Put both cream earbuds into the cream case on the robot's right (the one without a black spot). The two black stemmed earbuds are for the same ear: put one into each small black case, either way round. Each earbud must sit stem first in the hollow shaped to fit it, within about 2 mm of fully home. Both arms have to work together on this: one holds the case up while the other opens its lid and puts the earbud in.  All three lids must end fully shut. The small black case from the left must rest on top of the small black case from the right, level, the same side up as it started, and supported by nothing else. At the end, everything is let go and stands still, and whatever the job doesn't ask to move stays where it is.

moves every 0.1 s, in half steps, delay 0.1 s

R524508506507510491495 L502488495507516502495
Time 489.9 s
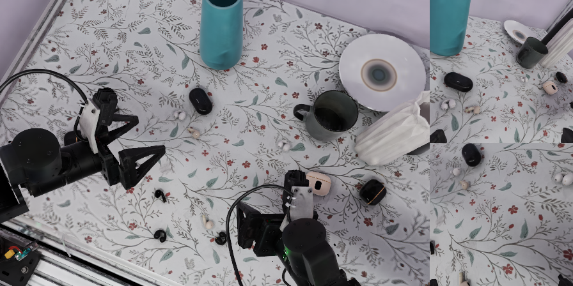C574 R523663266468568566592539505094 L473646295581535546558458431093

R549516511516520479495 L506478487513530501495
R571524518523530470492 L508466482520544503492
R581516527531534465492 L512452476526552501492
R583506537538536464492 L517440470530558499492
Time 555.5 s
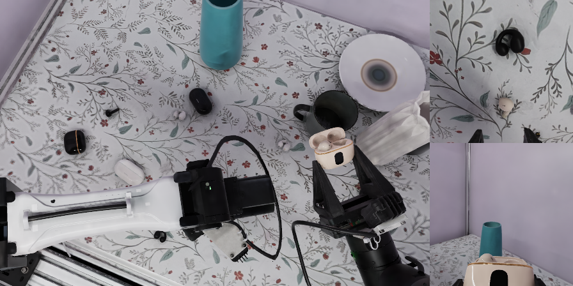C574 R543617279464479591593494536054 L496674263496600504420499440032

L496462500519564506500
L495472504520564507500
L493484505520566507500
L492494507517552506500
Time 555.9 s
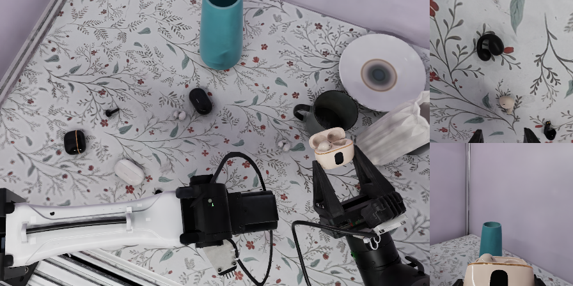C574 R543617279464479591593494536054 L496673262496599511407500464032

L492502507514538503500
L497498508510524498500
L501492508509518495500
L505488507507514495500
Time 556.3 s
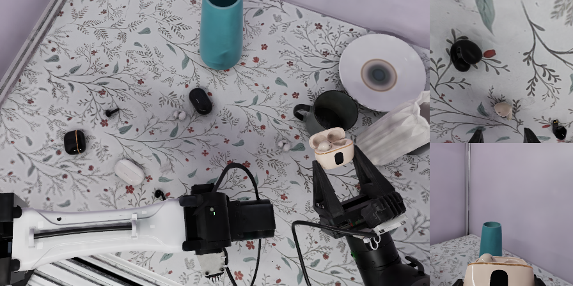C574 R543617279464479591593494536054 L494677262493599515402496478032

L505488507507512495500
L505486507507512495500
L502486506507510495500
L498486505506510498500
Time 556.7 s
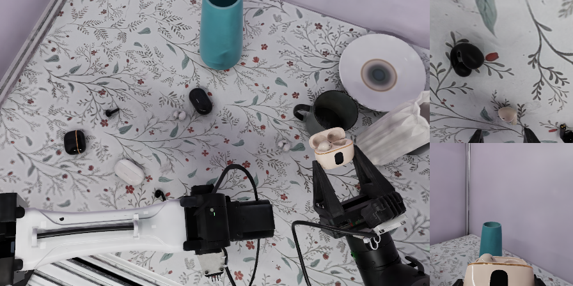C574 R543617279464479591593494536054 L495678263495599516402498481032

L498482505506508498500
L498478505506508498500
L498478505506508498500
L497478503506508498500
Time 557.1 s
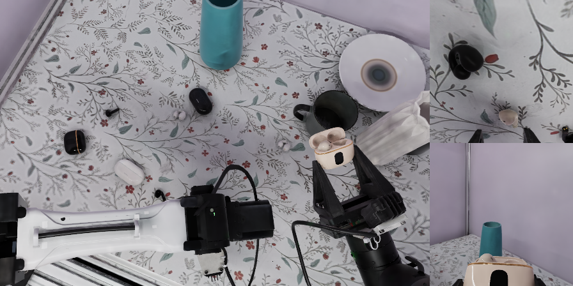C574 R543617279464479591593494536054 L495679263495599516402498482032

L497478503505506496500
L499478503503504497500
L502478499502502495500
L504486499
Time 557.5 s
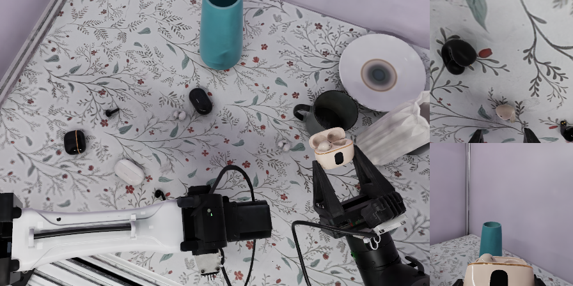C574 R543617279464479591593494536054 L494678263495598518401498484032

L504494499
hold
L500504500
hold
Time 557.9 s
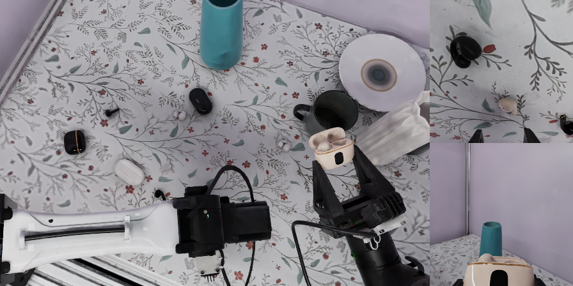C574 R543617279464479591593494536054 L495676263497598519401500485032

hold
L500504500
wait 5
L497518503501502502500
L495532504
L493534503
L491536505501504502500
L496530506503506501500
L496530506503506501500
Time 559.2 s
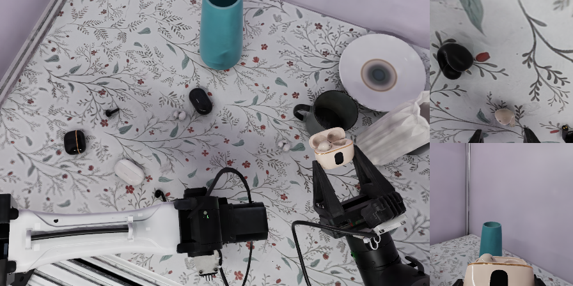C574 R543617279464479591593494536054 L494681263496598519401499486032

L498524507503506501500
L498518505
L498518505
L496522506
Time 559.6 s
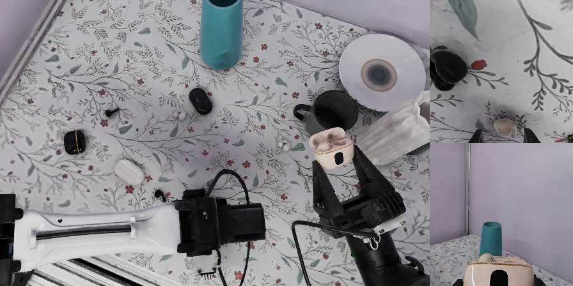C574 R543617279464479591593494536054 L494683264498598519401500487032

L493524505
L493526505
L493524505
L493520505
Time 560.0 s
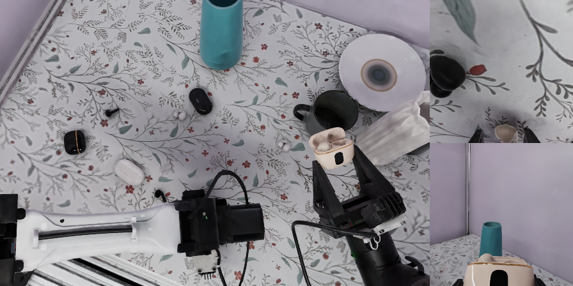C574 R543617279464479591593494536054 L494684264498598519401501487032

L493518505
L491518505
L491516505
L491516504500502506500
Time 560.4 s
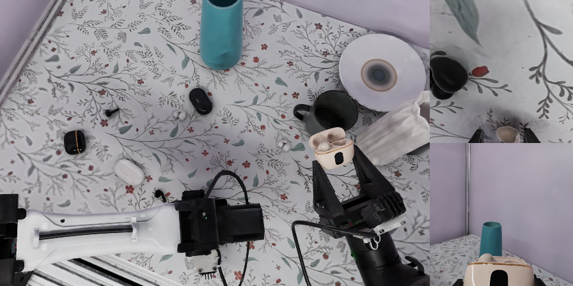C574 R543617279464479591593494536054 L494684264499598519401501487032

L491516504
L493514503
L494514502
L496508500
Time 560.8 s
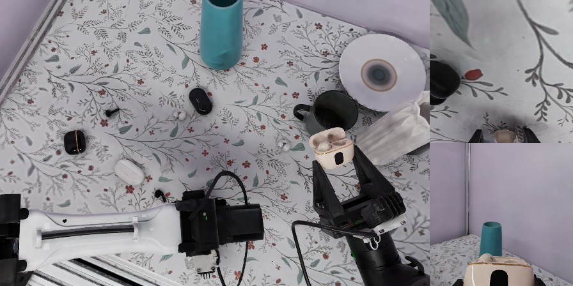C574 R543617279464479591593494536054 L494686264497598520401499489032

L498504501
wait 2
L499502503
L500502504
L500502504
L500502504
L500502504
L500502504
L499502503500498500495
L499502503500498500495
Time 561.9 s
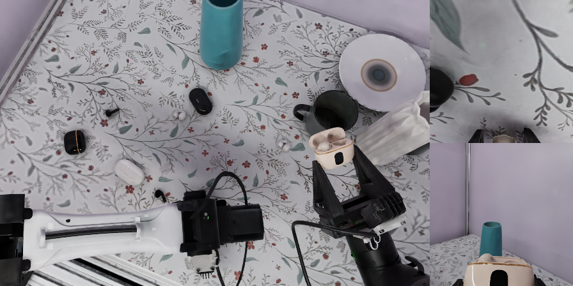C574 R543617279464479591593494536054 L494686264497598520401499489031

L497502503501498502492
L497502503501498502492
L497502503501498502492
L496502501498498501492
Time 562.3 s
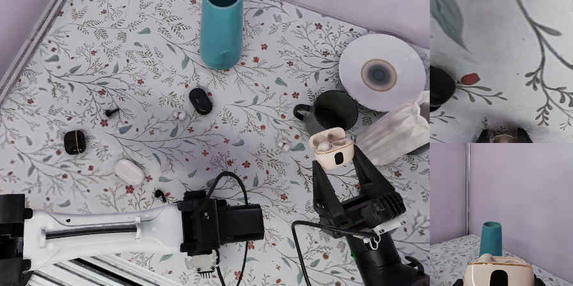C574 R543617279464479591593494536054 L494686264497598520401499489021

L498502501498498501492
L498502501498498501492
L498502501498498501495
L498502501498498501495
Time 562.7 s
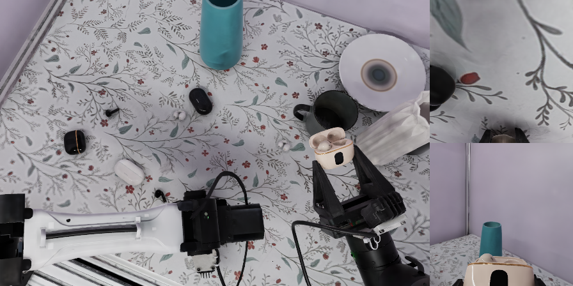C574 R543617279464479591593494536054 L494686264497598520401499489018

L498472501498498501506
L498442501
L498438501
L501414504500490489500
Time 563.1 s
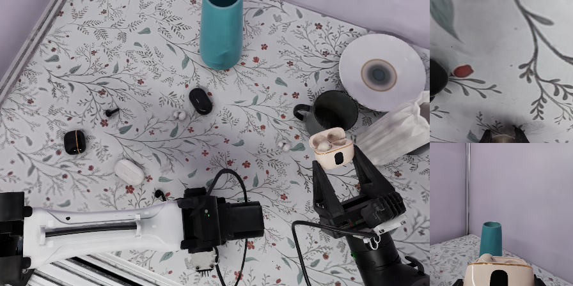C574 R543617279464479591593494536054 L493685265495598520401497488018

L495402504501480480500
L493402505500478478500
L495392510501468470500
L492396512501460463500
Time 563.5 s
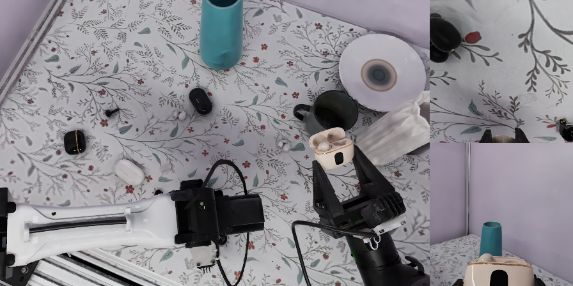C574 R543617279464479591593494536054 L492678267496598520402500481018

L483408513500454461500
L487412516500450460500
L497410516501450452500
L505410518502450450500
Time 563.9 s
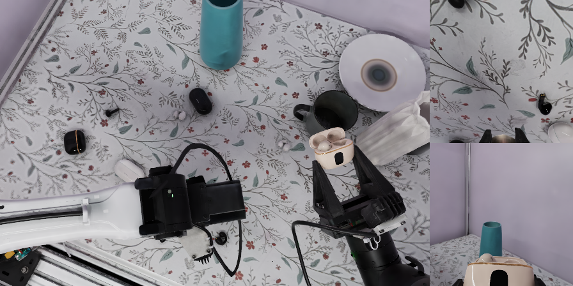C574 R543617279464479591593494536054 L487669270502598521408510461018

L505412518502450450500
L507410519502448448500
L506410521502448448500
L504410522502446448500
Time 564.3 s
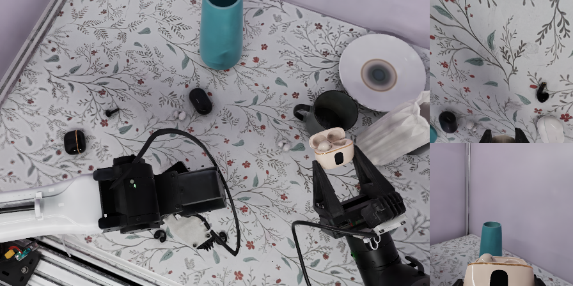C574 R543617279464479591593494536054 L484662273512597523422524441018

L502408523504446449500
L503408525506446448500
L501410525506446448500
L500410528506446448500
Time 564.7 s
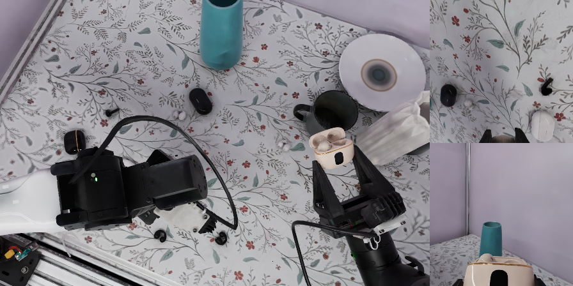C574 R543617279464479591593494536054 L482654276521594528443535425018

L498408529506446448500
L499406530506446448500
L496406529506446448500
L496406529508446448500
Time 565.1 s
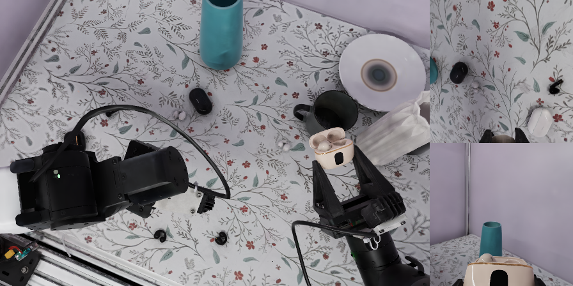C574 R543617279464479591593494536054 L480647280527590535469543415018

L494408530508446448500
L492408531508444448500
L491406533507444446500
L491406533507444446500
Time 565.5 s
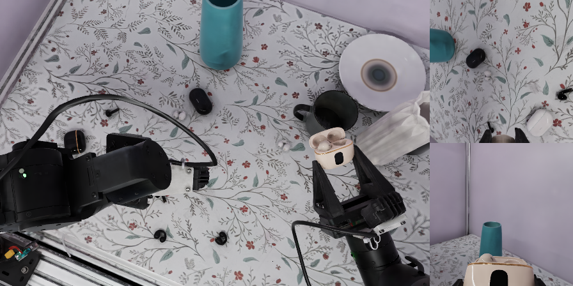C574 R543617279464479591593494536054 L477640284531585544497547412018

L489402532507444446500
L489400532509444445500
L489396532509444445500
L489390534510444443500
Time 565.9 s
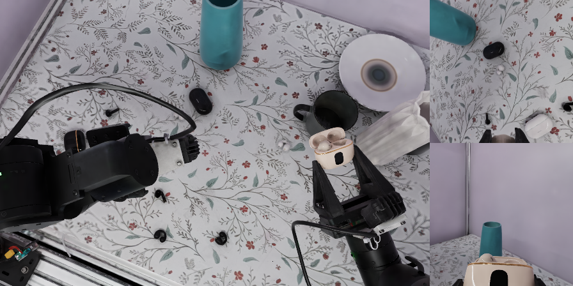C574 R543617279464479591593494536054 L475634288531580552525546415018

L487384533510444443500
L482382532510442443500
R472490504504504500500 L479388529510448447500
R444482510510508498500 L479396525511452451500
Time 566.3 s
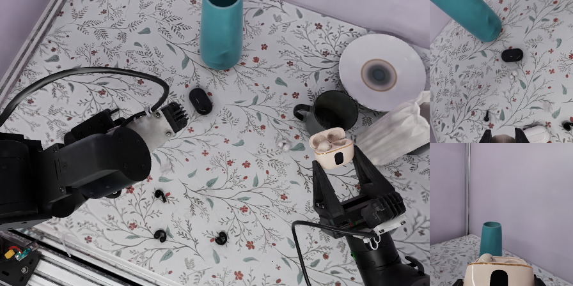C574 R542617279464479591593494536054 L473625292529573562555540427018

R420472515514512497500 L479406523511458455500
R445464519516514498500 L483418517510468464500
R457450523521522499500 L485418516510468464500
R455446523525524499500 L483418517510468464500
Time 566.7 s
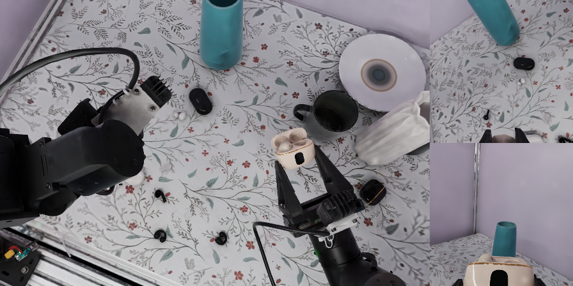C574 R529619279462479590592491537054 L471621295527570567568535436018

R439446525527526498500 L484418519510466464500
R444454517523520500500 L485430516509470469500
R451456517523522500500 L486432518509470469500
R451456518524524502500 L486436518509468469500
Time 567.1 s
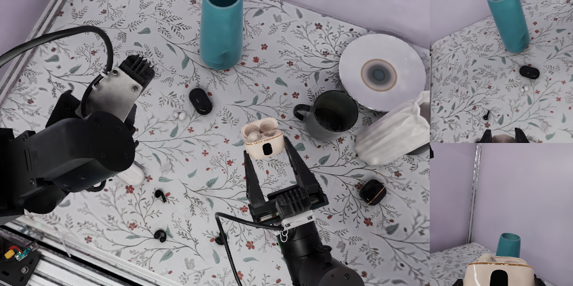C574 R517616282467473590594486531054 L470615296525566571579529446018

R436454524526524501500 L484432519509466467500
R444462517522520500500 L487434516510470470500
R447468514522520500500 L485434516510470470500
R448470515522522502500 L483434517510468470500
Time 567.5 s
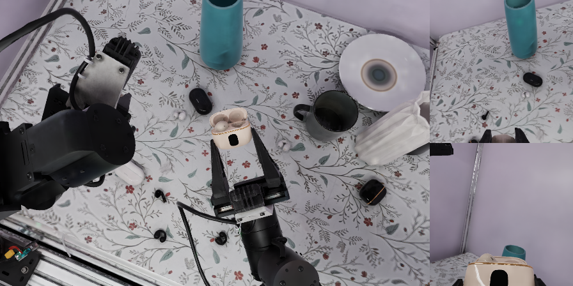C574 R506614285472466590596482523054 L468611299521564574587522456018

R434474518524522502500 L482432520509466469500
R442480511520518501500 L482438515510470470500
R444486510519518499500 L480438514510470470500
R447484512520520501500 L478438515510468470500
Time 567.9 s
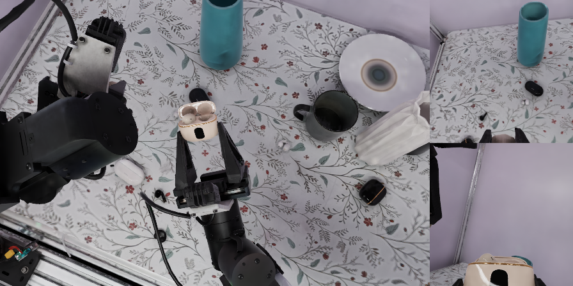C574 R495614287477459588596479515054 L467607301516563576593515467018

R434486517523522500500 L479432517509464469500
R442492511517516500500 L478438515511470472500
R442502509516516498500 L476446511510470475500
R442502511516518498500 L475454507509468477500
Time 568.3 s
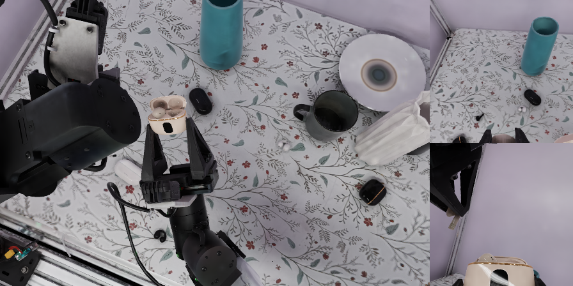C574 R484615289483452586597477506054 L466603303512561578598507480018

R431500515519520499500 L478450509509466477500
R440506510514516497500 L479456506509470479500
R437514509513516495500 L477476496507474489500
R442514509513516495500 L478490487507478495500
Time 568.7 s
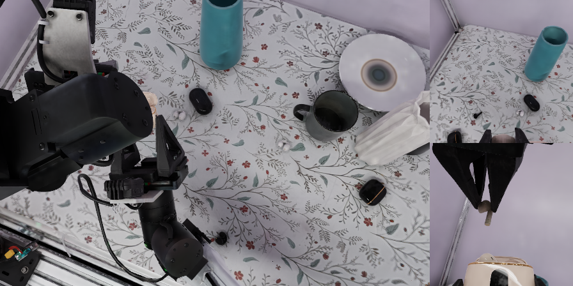C574 R472618291488445583597476498054 L465602304504562579600502493018

R443510513514516497500 L483494483507482497500
R460514509507512495500 L490502480507488497500
R478510504502508493500 L495500476511494494500
R491500505497504493500 L497500475511496494500
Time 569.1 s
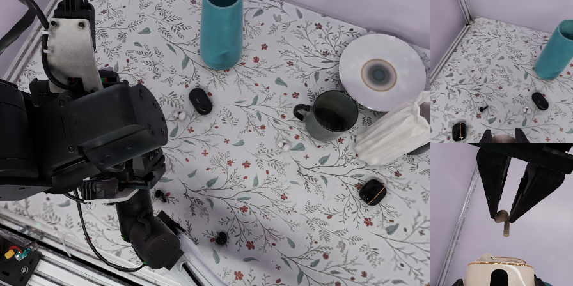C574 R465621292493440579597477491054 L464606302496563577600506500018

R498492505 L497490480512498491500
R498492505 L498474484513498484500
R498492505 L497472486515498484500
R498490505 L499470485515498484500
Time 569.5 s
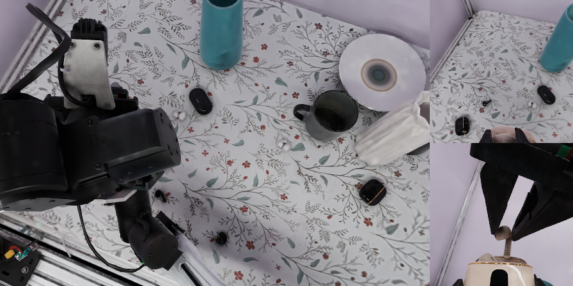C574 R465621293493440580596475490054 L464611301493564576600510501018

R499490503 L499468485515500484500
R501488502 L499466485514500482500
R502484499 L499468485514500482500
R504484499 L498462488514500482500
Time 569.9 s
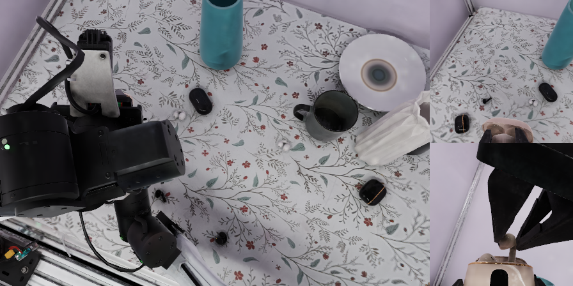C574 R464622293491441581596473490054 L464614299492564576599511501018

R503484497 L498456490516500481500
R503484497 L497454493514500482500
R503484497 L495454493514500482500
R503486497 L497454493515500484500
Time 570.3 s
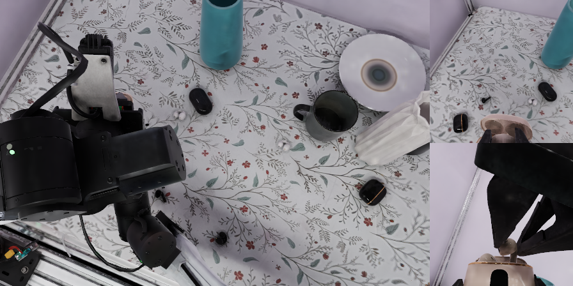C574 R464622293492442581596473490054 L465615299492564577599510501018

R502486495 L497456493515500484500
R502488495 L495460493511500485500
R503490497 L495470498509500490500
R503490497 L496486501505498496500
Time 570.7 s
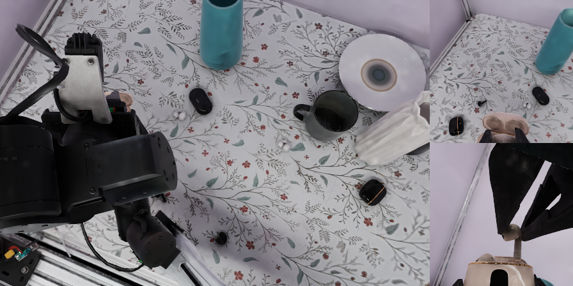C574 R464621293492441581596473490054 L464610298497560580600503501018

R503492497
R501492497 L507508502
R501492497 L506508500
R501496497 L506508500
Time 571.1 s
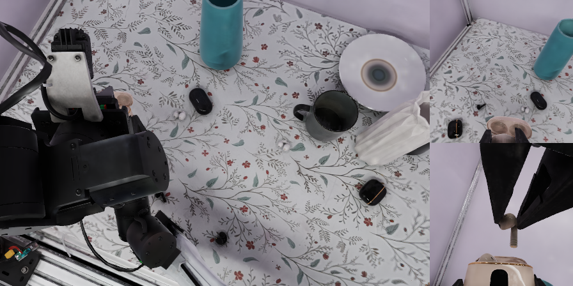C574 R464621293492441580596474490054 L463608298497559581600501502018

L506508500
L506508500
R498506501 L504504499
R497510503
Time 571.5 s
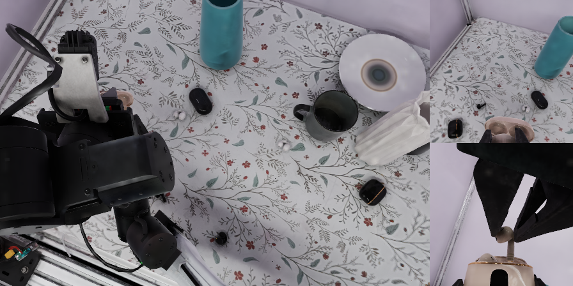C574 R465619293493440580596475490054 L464610298496559581600503502018

R497510503 L497496499
R496510501 L497496499
R496510501
R496510501
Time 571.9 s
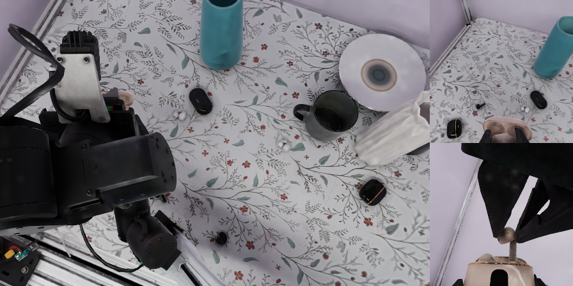C574 R465619293493440580596476490054 L465609298497559581600502502018

R497508503 L498500501500506496500
R496510501 L500502500501512491500
R496510501 L497504499502518489500
R496508501 L500500500505522485500
R497508503 L506494500503518486500
R496506501 L513496501502514489500
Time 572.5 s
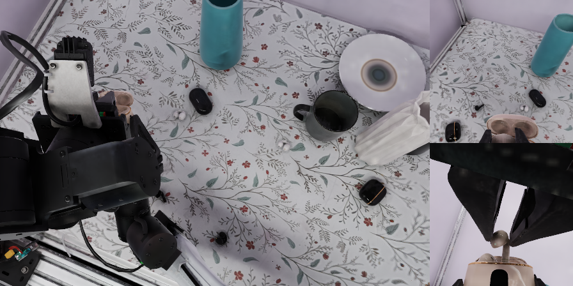C574 R465619293493440580596475490054 L463610297503557582600500496018

R498506501 L518502502500508494500
R498506501 L513512501497506497500
R499506503 L508514499497504499500
L506518498
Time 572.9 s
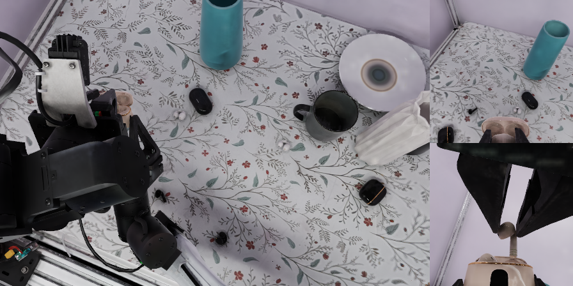C574 R465620293492440580596475490054 L465609297508556582600496493018

L505518496
L505516496
L503514497
L502514495
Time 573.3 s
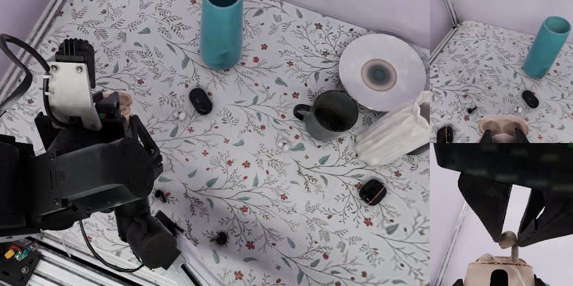C574 R464620293492440580596474490054 L465611297508556582600497493018

L502510495
L504506494
L509502496
L514502497
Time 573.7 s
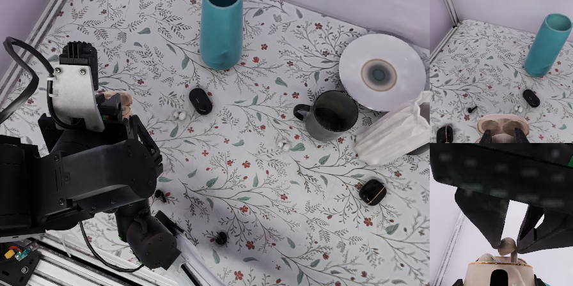C574 R464620293492440580596474490054 L465613297507557582600498493018

L517500500
L522500500
L522500500
L519500499
L514504497
L513508495
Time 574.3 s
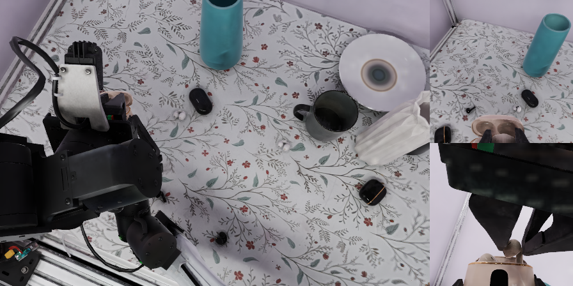C574 R464620293492441580596474490054 L466613298507557582600497493018

L512510493
L510512492
L506516493
L504518494
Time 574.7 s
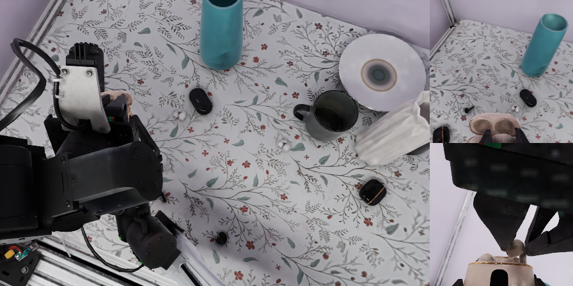C574 R464620293492441580596474490054 L467613297508557582600497492018

L504514494
L505510496
L503506497
L503506497
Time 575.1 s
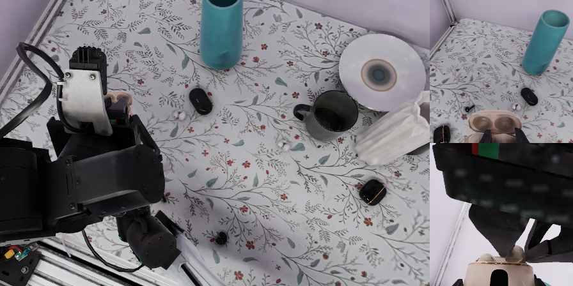C574 R464620293492441580596474490054 L467614297508557582600498492018

L503506497
L503504497
hold
hold
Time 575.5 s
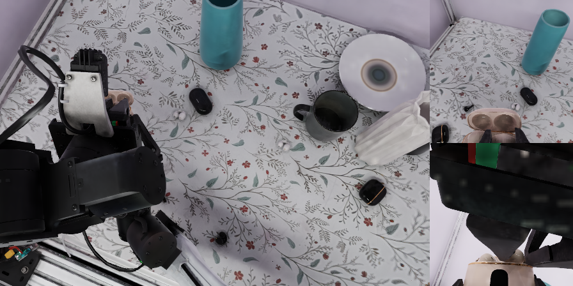C574 R465620293492441580596474490054 L467615297508557582600497492018

hold
hold
hold
hold
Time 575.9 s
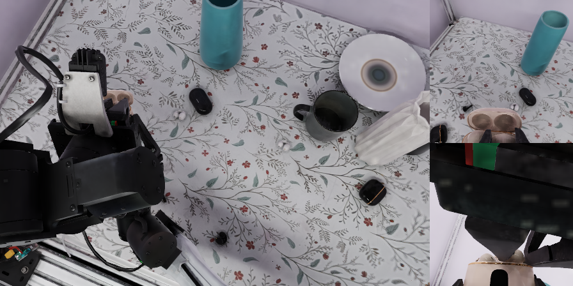C574 R465620293493441580596474490054 L467615297508556582600496493018

hold
L502502499498502501514
L502502499498502501507
hold
R500504500
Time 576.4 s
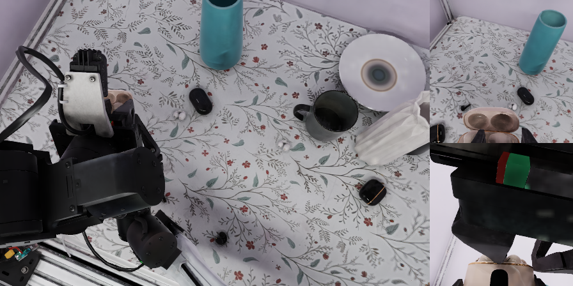C574 R465619293492440580596475490054 L468615296510557582600495492027

R500504500
R500506500
R500504500
R500504500 L494490502
R500504500 L492478501
R500504500 L490466502
R500504500 L488454502501498502500
R496498506507498489500 L481456512490496497500
